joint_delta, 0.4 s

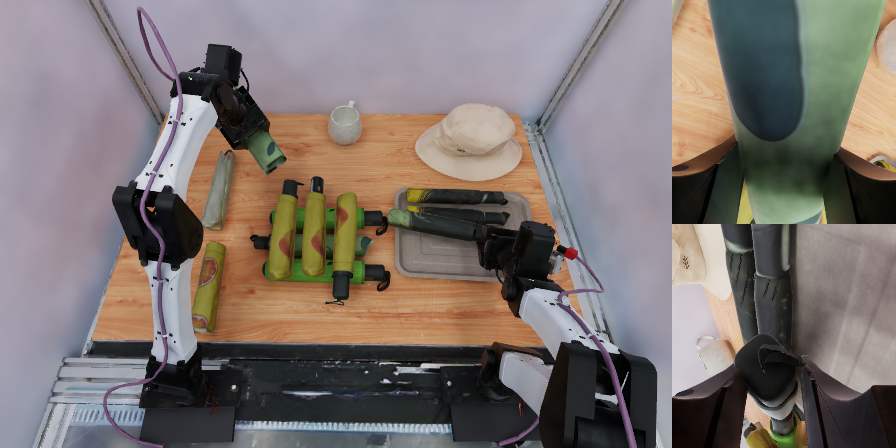R joints -12 62 17 9 0 87, 307 -338 79, 78 -17 -60, -60 6 -80, 36. L joints -11 130 136 -64 -4 -44, 524 191 190, 52 -4 -85, 47 -82 33, 49. Camera -110 -2 859, 51 1 -86, -1 -100 -2

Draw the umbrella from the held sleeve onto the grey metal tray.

R315637601438319342474 L507534351590469858475
